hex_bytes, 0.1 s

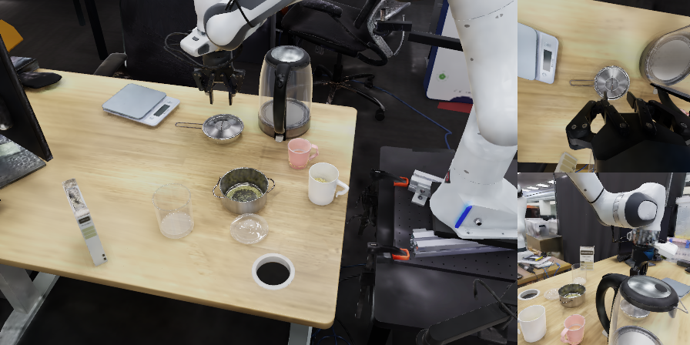R -107 724 1061, 1 100 0, 99 -1 -11, 50. Camera 842, 0 69 73, 100 0 0

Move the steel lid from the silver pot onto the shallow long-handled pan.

done
